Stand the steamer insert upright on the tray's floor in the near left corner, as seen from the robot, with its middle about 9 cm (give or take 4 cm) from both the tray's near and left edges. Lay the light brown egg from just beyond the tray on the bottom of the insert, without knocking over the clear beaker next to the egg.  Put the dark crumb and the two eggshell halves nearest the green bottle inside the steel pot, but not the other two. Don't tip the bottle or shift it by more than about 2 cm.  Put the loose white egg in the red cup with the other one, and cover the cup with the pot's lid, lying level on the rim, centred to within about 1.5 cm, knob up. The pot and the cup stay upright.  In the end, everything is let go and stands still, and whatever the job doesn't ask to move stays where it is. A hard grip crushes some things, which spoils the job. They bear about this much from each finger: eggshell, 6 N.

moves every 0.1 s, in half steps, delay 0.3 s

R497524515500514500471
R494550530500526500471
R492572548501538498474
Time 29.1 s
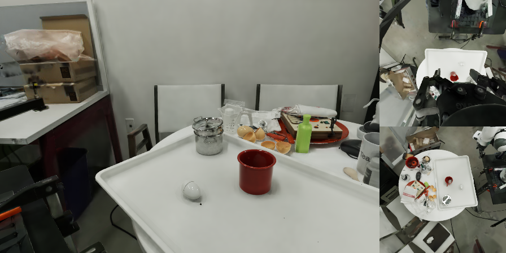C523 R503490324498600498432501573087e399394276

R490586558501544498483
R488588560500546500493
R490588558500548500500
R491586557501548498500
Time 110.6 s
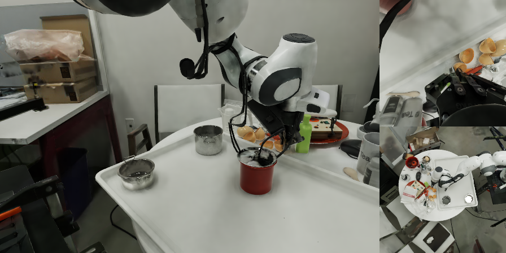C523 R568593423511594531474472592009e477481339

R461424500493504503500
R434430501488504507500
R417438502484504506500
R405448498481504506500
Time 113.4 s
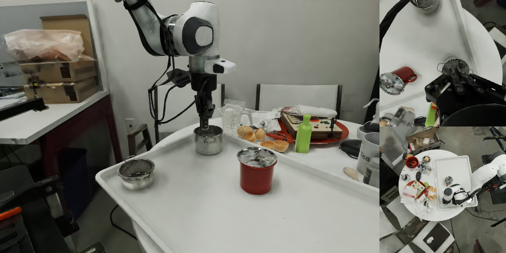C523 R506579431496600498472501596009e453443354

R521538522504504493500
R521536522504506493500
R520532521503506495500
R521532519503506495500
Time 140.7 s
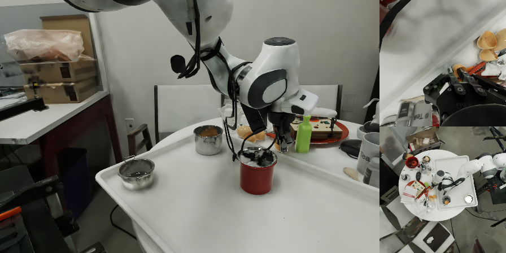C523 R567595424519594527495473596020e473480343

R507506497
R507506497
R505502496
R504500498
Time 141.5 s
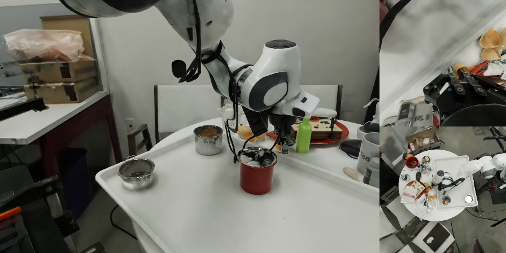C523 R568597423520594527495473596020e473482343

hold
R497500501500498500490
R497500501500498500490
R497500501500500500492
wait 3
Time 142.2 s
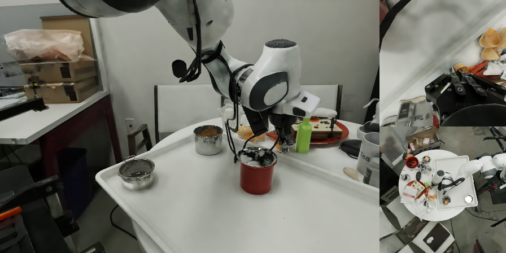C523 R568596423520594527495473596009e473482343

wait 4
R492500502
R483500503
R478498507
R476498510
R478492514
R483486518
R489470517
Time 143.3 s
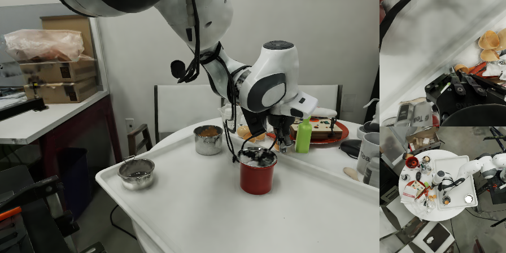C523 R567597424520594528495472596009e473482343

R495456511
R497440505
R497428498
R488420492
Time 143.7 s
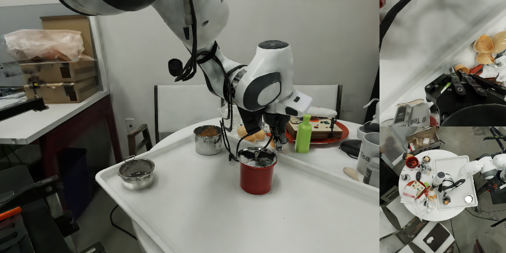C523 R565596427520594529495472596009e472481344

R480416491493500503500
R455418489490498508500
R433424488486498510500
R414432485482498512500
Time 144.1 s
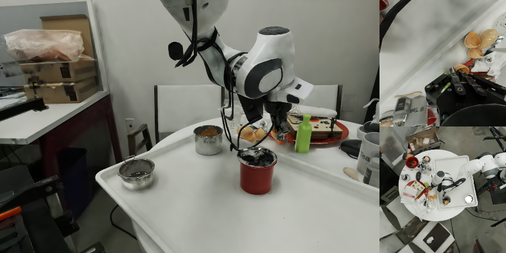C523 R566587429521593530495471596009e472474345

R404438481479500513500
R400442476477500513500
R401444474477500513500
R403446473478500511500
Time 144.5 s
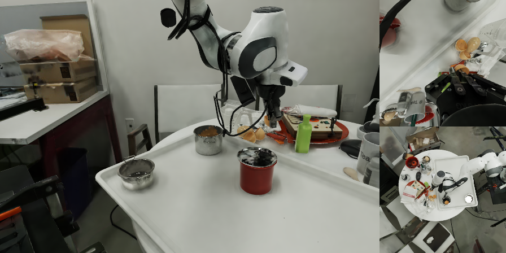C523 R559578431517595527494473596009e470462346

R404448474478500511500
R404452474478500511500
R404454474480500511500
R405456476480500511500
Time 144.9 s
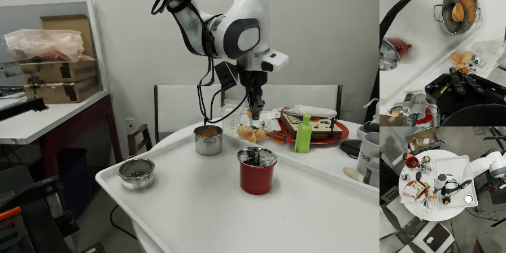C523 R547572432512597520495480598009e465452348

R405456476480500511500
R404460478480502511500
R404464481480502511500
R411484481483502508500
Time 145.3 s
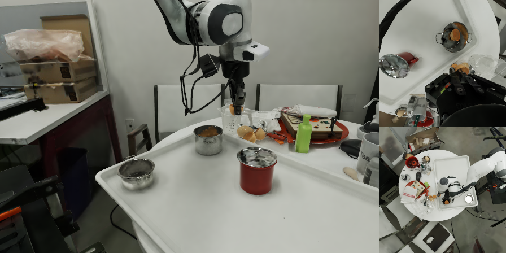C523 R531567432506599511494489599009e458443350

R420502482487500505500
R450526481489500502500
R475542480492502502500
R497552483
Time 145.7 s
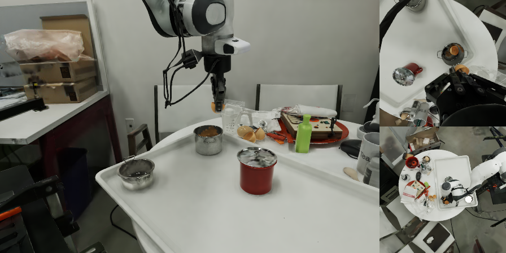C523 R516565432500600504494496600009e453437351

R510558490
R514548497
R517544504
R518538510
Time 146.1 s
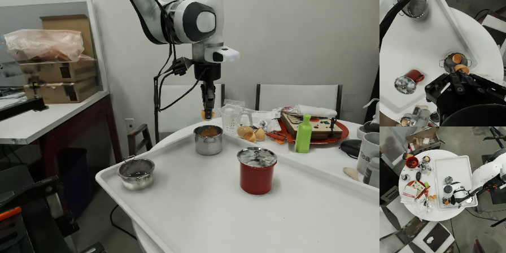C523 R510570430498600500494500600009e451438353

R518532512
R520530513
R520520513
R520518513
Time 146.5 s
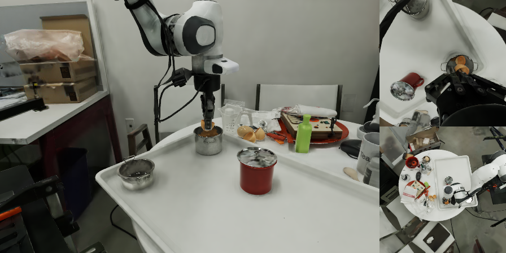C523 R509578428498600499494501600009e452442354

R520516513
R518518512
R517520514
R517520514
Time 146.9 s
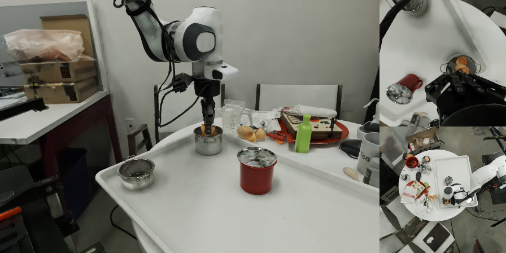C523 R509581428498600499494501600009e453444355

R517514514
R517508514
R517504514
R515502513
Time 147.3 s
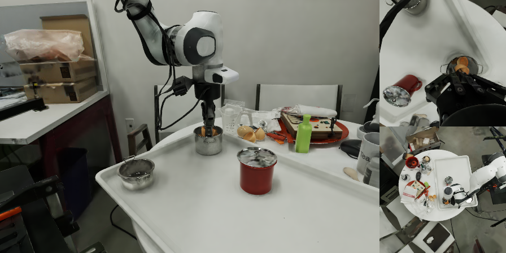C523 R510584428499600499494501600009e453446356

R515500513
R515502510
R510502507
R505502503
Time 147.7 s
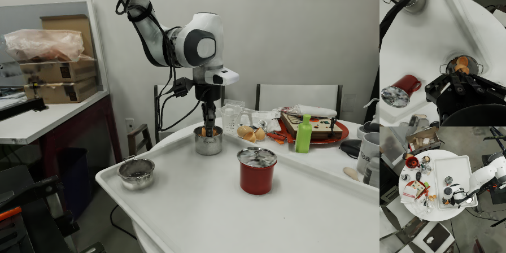C523 R510584429499600499494501600009e453447356

hold
hold
hold
hold
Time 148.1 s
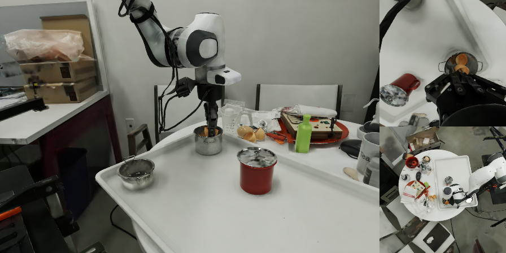C523 R512585430500600500495500600009e454448356

hold
hold
hold
hold
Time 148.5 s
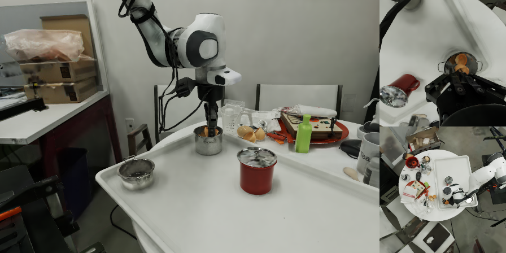C523 R512585430499600500496500600009e454448356

hold
hold
hold
hold
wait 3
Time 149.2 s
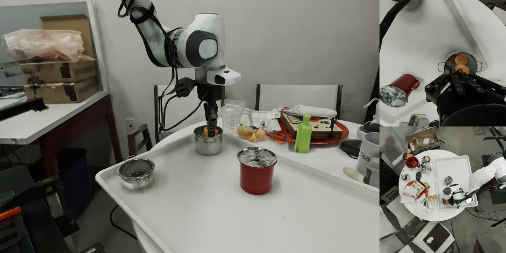C523 R512585430500600500495500600009e453448356

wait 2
R497500498500500500510
R497500498500500500510
R497500498500500500508
hold
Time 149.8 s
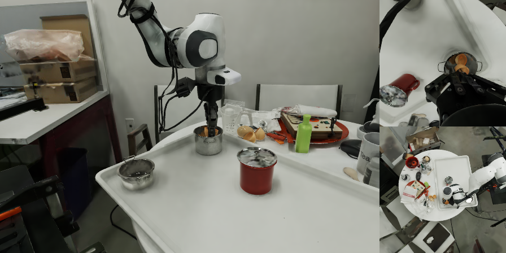C523 R512585430500600500495500600010e453448356

hold
hold
hold
hold
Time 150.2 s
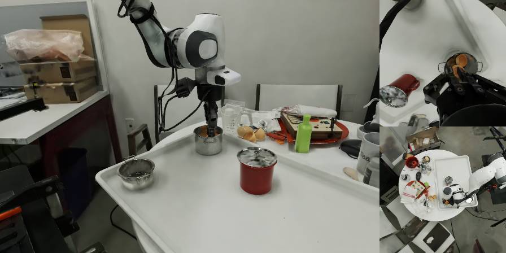C523 R512585430499600500495500600020e453448356

hold
hold
R503470502
R506444502
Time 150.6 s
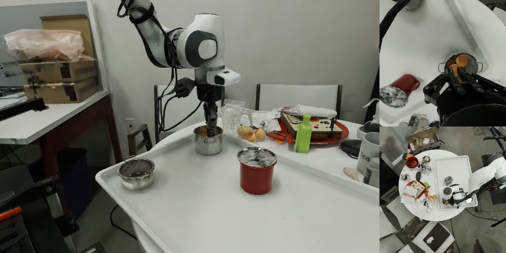C523 R512585430499600500495500600020e453448356

R514440505503484495540
R517448504503468492540
R521466502503456488540
R526482501503450485532
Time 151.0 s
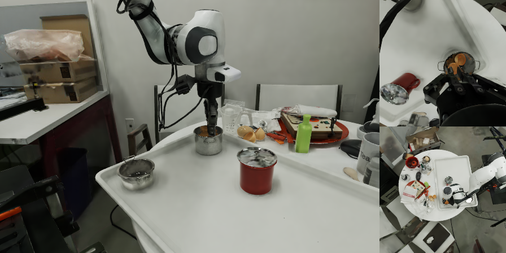C523 R512581431500600501494499600021e453446356

R530492501504448483523
R534496504504448483514
R534496506506448485505
R532496510506446485500
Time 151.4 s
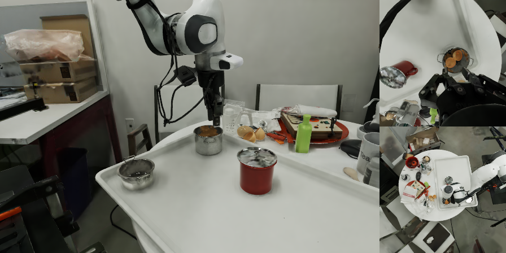C523 R515575432504600504478497597049e452442354

R533494512507446486500
R531494514507446486500
R531494514508446484500
R531496514508446484500
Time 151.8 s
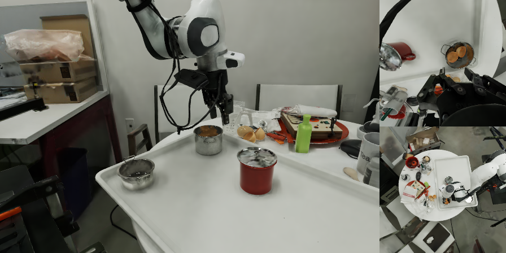C523 R519574433510599508453497588063e454442353

R531498514508446484500
R533500515507446486500
R534502518507446486500
R535504519508448484500
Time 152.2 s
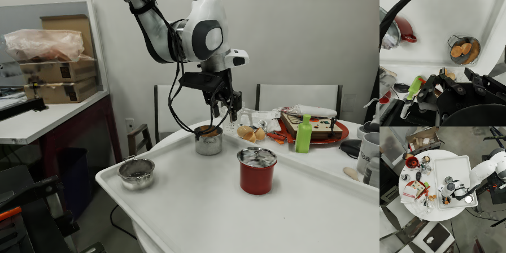C523 R524573435515597517429499571063e457442350

R537508520508448484500
R536512522508448484500
R538514523508446484500
R541514525508446484500
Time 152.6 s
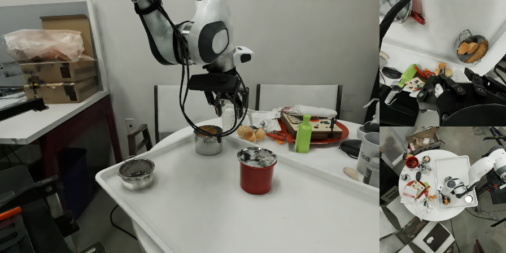C523 R528572436517596524413503550063e462442347

R546514529511448483500
R549514531511448483500
R552514533511448483500
R552516533511450483500
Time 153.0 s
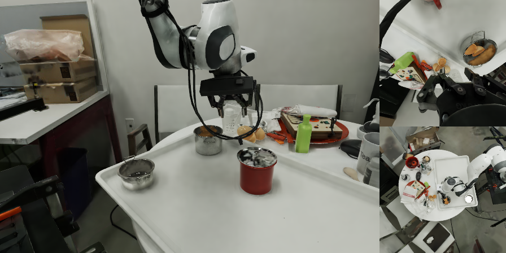C523 R531572437516594531404508525063e468445342

R554516534514450483500
R555518533514450483500
R556520531514450483500
R556520528511454483500
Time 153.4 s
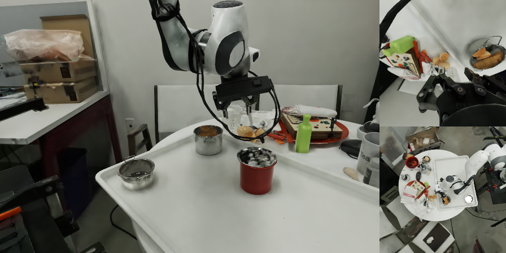C523 R534572440513592538401515499063e474450337

R549520521508468488500
R545520519506478492500
R542520516504482493500
R542522516503484495500
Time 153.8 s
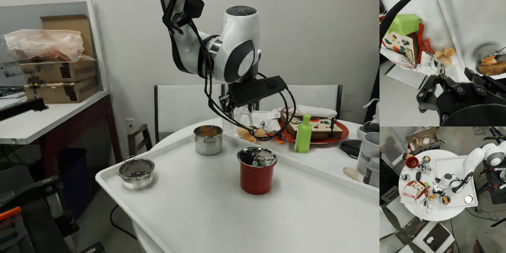C523 R538573443509588546406523474063e479457332

R543522515503486495500
R545524511503488495500
R543522508503492495500
R540520501
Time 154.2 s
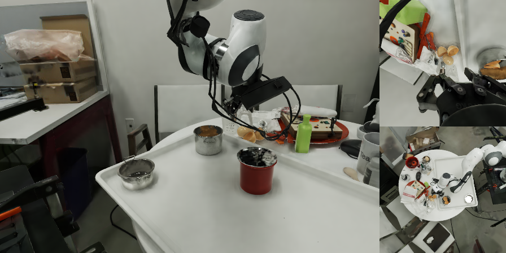C523 R539574446506587548410526464063e481462331

R536516498
R535514495
R533512494
R532510493
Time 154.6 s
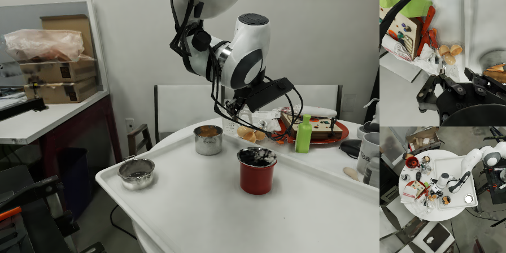C523 R540576448505587550413528460063e482466331

R531508494
R525506495
R514502500
R505498503
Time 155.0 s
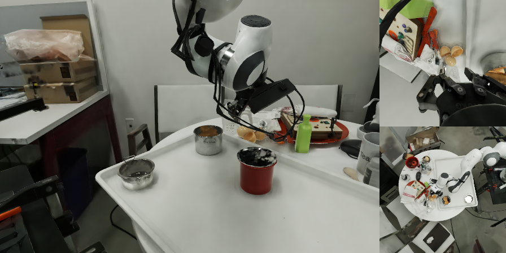C523 R542577447505587550413528459063e482468330

R499496504
R496494502
R497496501
hold
